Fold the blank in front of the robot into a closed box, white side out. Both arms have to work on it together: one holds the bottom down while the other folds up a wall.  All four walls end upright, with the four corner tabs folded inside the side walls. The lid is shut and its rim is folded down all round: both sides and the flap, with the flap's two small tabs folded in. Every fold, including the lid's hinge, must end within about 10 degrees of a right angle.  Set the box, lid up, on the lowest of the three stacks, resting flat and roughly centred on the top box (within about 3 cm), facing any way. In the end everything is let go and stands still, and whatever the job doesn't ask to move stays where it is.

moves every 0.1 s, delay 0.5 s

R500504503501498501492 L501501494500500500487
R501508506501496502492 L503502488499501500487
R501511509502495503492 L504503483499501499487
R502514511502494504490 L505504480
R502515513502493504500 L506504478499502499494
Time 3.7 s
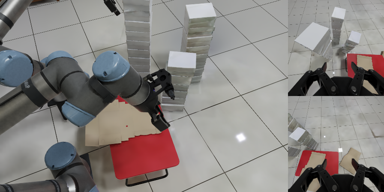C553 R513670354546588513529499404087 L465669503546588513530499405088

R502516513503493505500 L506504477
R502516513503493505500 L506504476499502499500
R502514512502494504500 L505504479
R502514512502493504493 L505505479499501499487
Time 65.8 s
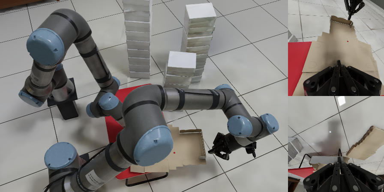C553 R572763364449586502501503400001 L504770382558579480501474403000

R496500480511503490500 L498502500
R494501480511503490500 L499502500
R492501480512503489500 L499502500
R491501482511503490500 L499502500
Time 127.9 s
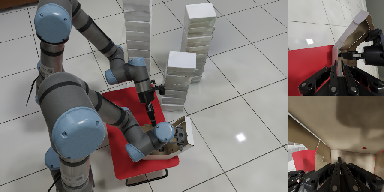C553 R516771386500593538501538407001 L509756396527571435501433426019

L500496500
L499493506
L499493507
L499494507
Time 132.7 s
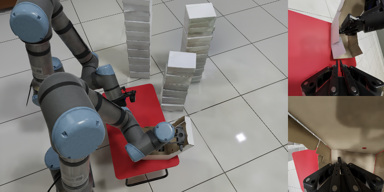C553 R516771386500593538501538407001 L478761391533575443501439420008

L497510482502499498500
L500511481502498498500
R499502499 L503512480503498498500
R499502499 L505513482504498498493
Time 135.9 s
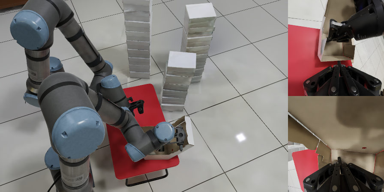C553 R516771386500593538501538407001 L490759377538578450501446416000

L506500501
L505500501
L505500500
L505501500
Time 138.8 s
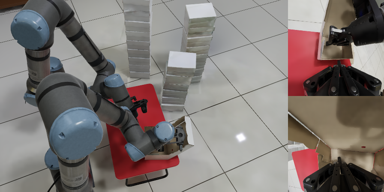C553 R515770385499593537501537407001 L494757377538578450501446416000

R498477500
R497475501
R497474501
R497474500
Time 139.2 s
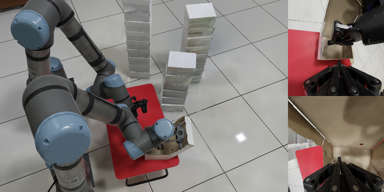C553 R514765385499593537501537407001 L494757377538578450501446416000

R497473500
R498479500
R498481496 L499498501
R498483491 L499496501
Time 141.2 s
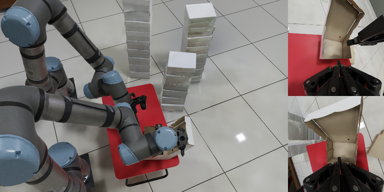C553 R512746372496589545502545411001 L493753379539579453501449414000

R510501479510498503500 L503496508508500497514
R511502480510498503500 L503496508508500497509
R512503480511498503500 L503497508508499497509
R513504480511497502500 L504497508509499497509
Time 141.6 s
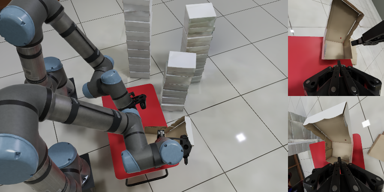C553 R513746367493585552503552415001 L494752381540581458500454411000

R514505480511497502500 L504497508509499498500
R513505481510497502500 L504497508509499498500
R514506482510497503500 L504498508508499498508
R515507484510498503500 L505498508508499498508
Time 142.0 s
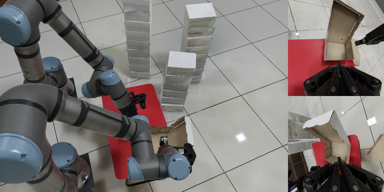C553 R515746362489580559503559420001 L495751383542583464500460408004

R517508485510498503500 L505498508508500498508
R517508486510498503500 L505499508508500497508
R518509486510497503500 L505499508509500497500
R517509486510497503500 L505499508508499497500
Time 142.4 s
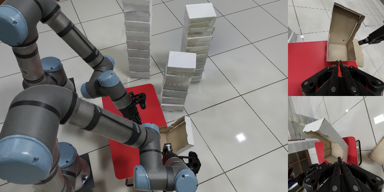C553 R518747357486574565503566425001 L496750385544585470500467406009

R518510488510497503500 L505500508508499498507
R518511490510498503500 L505500508508499498507
R519511493510498502500 L505501508508499498507
R519511494510498502500 L504501507508499498507
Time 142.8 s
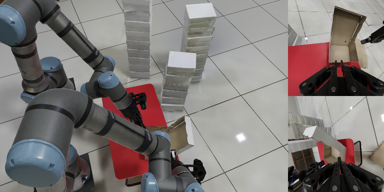C553 R522749353482568571503572431001 L497750387546586476500473404017

R518511495510498502500 L504501507508500498500
R517510496509498502500 L504501507508500498500
R515509496508498502500 L504501506507500498500
R514509499506498502500 L503501506506500499508
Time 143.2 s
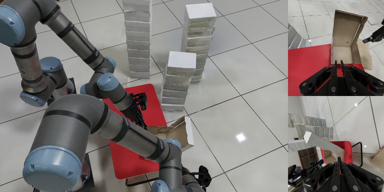C553 R526752350479562576502578437001 L498749389548586482500480402019

R512508501505499501500 L503501505505499499508
R511508503503499501500 L503501504505499499508
R509507503 L502501504505499499508
R508506504 L502501504504500499500
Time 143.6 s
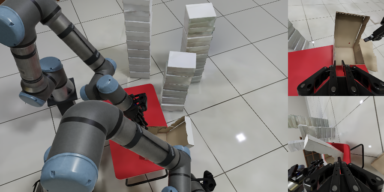C553 R530755349476555580502583444001 L499750390550586488500486401024

R507505504502499500500 L502501503504500499500
R507505504 L502501503503500499500
R506504504 L502500503503500499500
R506504504 L502500502
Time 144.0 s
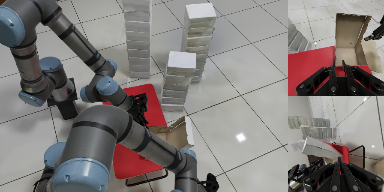C553 R533757349475551582501585447001 L500750392551586492500491400030

R505503503 L501500502503500499500
R505503503 L501500502
R505502503 L501500502
R504502503 L501500502
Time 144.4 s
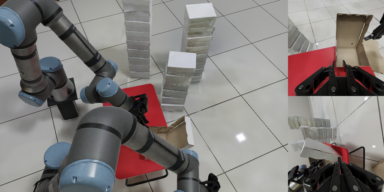C553 R534758350474550582501585448001 L501750392551586495500494400032

R504502503501500500500 L501500502502500500500
R504502502
R504502502 L501501501
R504502502 L501501501502500500500
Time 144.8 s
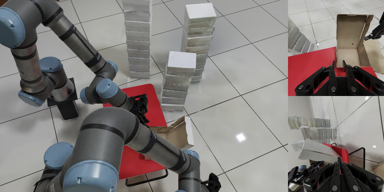C553 R535760351474550583501586449001 L501750393552585497500496400032

R504502502
R504502502 L501501501
R504501502 L501500501501499500500
R504501503501500500500 L501500501501499499500
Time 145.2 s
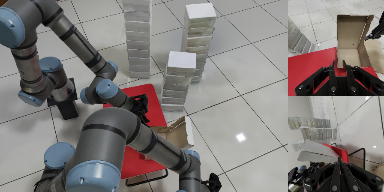C553 R536760351474549583501586449001 L502750393552585498500497400032

R503501502
R503501502
R502500501
hold
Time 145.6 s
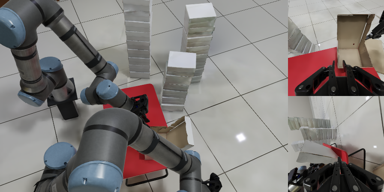C553 R537761352474549583501586450001 L502750394552585499500499400032

hold
hold
hold
hold
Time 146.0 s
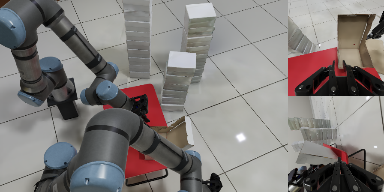C553 R537762352474548583501587450001 L502750394553585500501500400032

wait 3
L502504501
L504507501
L506510501
L507511500
L507509500
L507508500
L507508500
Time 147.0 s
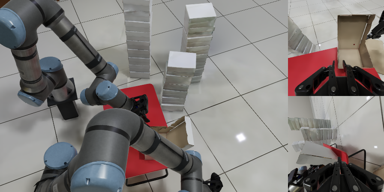C553 R538761352474548584501587450001 L502750394553585500501500400032

L506508500
L506507500
L506507500
L505506499
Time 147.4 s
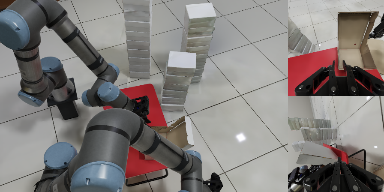C553 R538761352474548584501587450001 L503753394553585500501500400032

L505505499
L505505499
L504504500
L504503500
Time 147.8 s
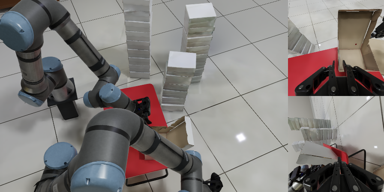C553 R538761352474548584501587450001 L504755394553585500501500400032

L503502500
L503502500
L503502500
L503503500
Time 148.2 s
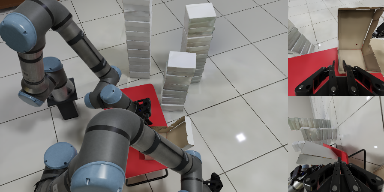C553 R538761352474548584501587450001 L505756394553585500501500400032

L503503500
L504503500
L504503500
L504503500
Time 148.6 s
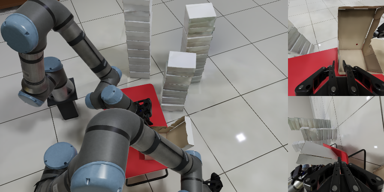C553 R538761352474548584501587450001 L506757394553585500501500400032

L503503500
L503503500
L503502500
L502501500
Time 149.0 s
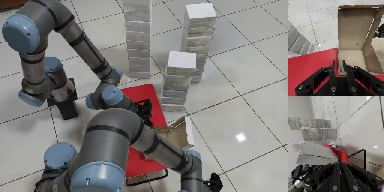C553 R538761352474548584501587450001 L506758394553585500501500400032

L502500500
hold
hold
L501500499500500500468
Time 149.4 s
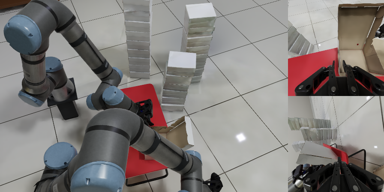C553 R538761352474548584501587450001 L507759394553585500501500400032

L501500499500500500468
L501500500500500500468
hold
L500500500500500500477
L499500500500500500492
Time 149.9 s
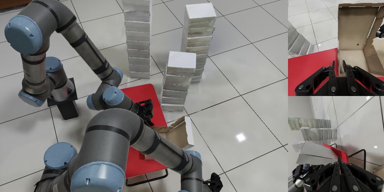C553 R538761352474548584501587450001 L507759394553585500501500400032

hold
hold
hold
hold
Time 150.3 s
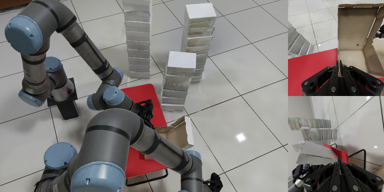C553 R538761352474548584501587450001 L508759394553585500501500400006

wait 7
R499501506
R499502512
R498503518
R497504522
R497504524
R497504524
R497504523
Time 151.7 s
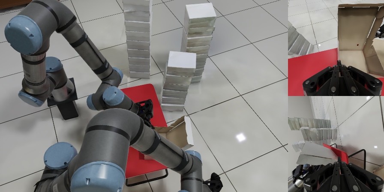C553 R538761352474548584501587450001 L507759394553585500501500400003

R493499518
R489494513
R490492508
R486491504
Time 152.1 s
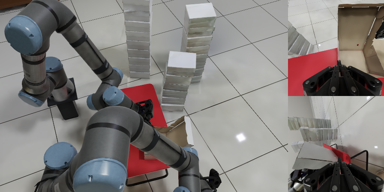C553 R537762357474548584501587450001 L507759394553585500501500400003

R484491502
R482491501
R481493501
R481494500
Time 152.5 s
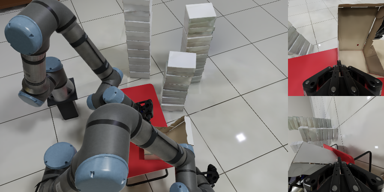C553 R536762362474548584501587450001 L507759394553585500501500400003

R483496500
R485497500
R490492500
R495487500
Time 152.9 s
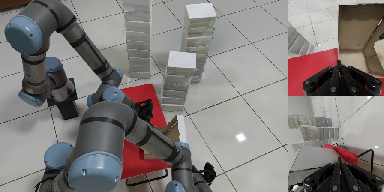C553 R532760362474548584501587450001 L507759394553585500501500400003

R498482500
R501479500
R502481500
R501480500
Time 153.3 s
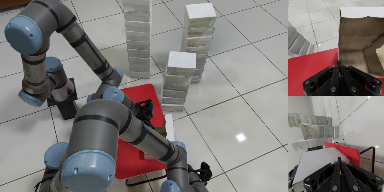C553 R528759362474548584501587450001 L507759394553585500501500400003

R500479500
R498478500
R498477500
R498479500
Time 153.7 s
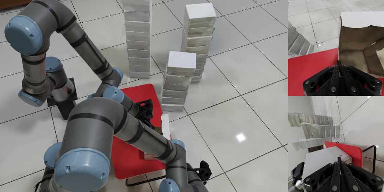C553 R527756362474548584501587450001 L507759394553585500501500400003

R493485500
R489491500
R488496500
R489500500
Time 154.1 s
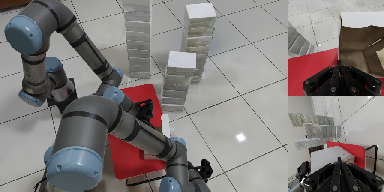C553 R527750362474548584501587450001 L507759394553585500501500400003

R491501499
R492502499
R494502499
R496502499
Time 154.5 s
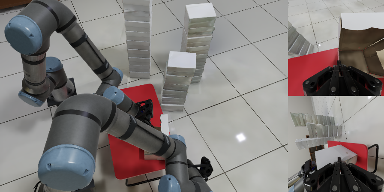C553 R526746362474548584501587450001 L507759394553585500501500400003

R500500497
R503499494
R506498492
R508497491
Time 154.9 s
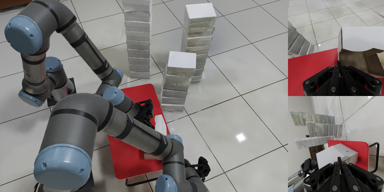C553 R524746362474548584501587450001 L507759394553585500501500400003

R508498491
R508498491
R507498492
R507498492
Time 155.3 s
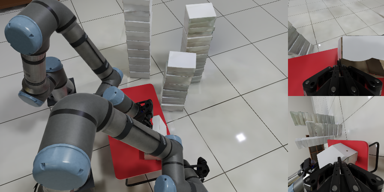C553 R523746362474548584501587450001 L507759394553585500501500400003

R506499493
R505499494
R505499494
R504500495
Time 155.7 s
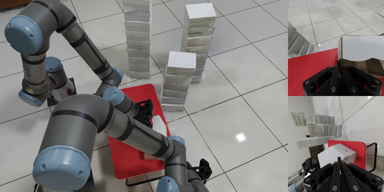C553 R525745360474548584501587450001 L507759394553585500501500400003

R504500495
R504500496
R504500496
R503500497
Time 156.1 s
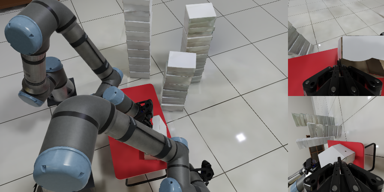C553 R526745358474548584501587450001 L507759394553585500501500400003

R503500497
R503500497
R503500497
R503500496
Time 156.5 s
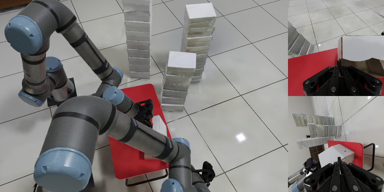C553 R527744357474548584501587450001 L507759394553585500501500400003

R503500496
R503500496
R503500497
R503500497
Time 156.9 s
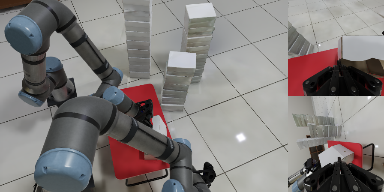C553 R528744356474548584501587450001 L507759394553585500501500400003

R502500498
R502500499
hold
hold
